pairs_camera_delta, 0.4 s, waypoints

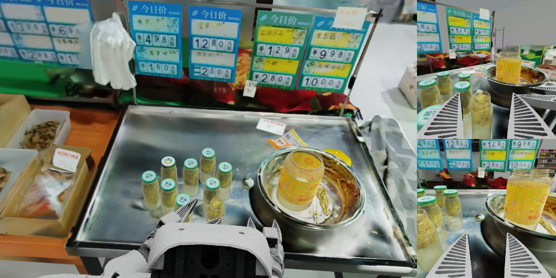R 178 279 1069, 8 -35 93, 100 8 -5, 69. L -6 229 1018, 64 -33 70, 75 46 -47, 91. Camera 1055, 3 -73 -68

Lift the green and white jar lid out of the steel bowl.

R: position x=-15 y=-8 z=+46 rotation rx=+1.1 ry=+0.1 rz=+0.7 grip=+1 | L: position x=-9 y=-19 z=-15 rotation rx=+2.4 ry=+6.8 rz=+3.4 grip=-8
